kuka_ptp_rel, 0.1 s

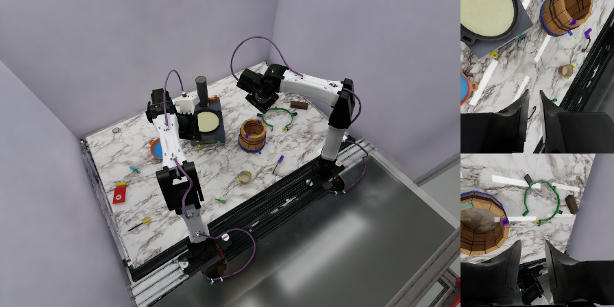R joints 32 99 98 -74 34 11, 328 -200 207, 46 -35 -82, 18 -86 47, 40. L joints -14 103 101 -68 40 28, 339 127 211, 10 -68 -73, -78 -51 36, 17. Camera -183 311 940, 45 -29 -85, -54 -84 0

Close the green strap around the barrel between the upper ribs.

R: PTP_REL {A1 -3.08, A2 2.40, A3 3.38, A4 -0.88, A5 -3.89, A6 -5.19}
R: GRIP(40.0)
L: GRIP(17.5)
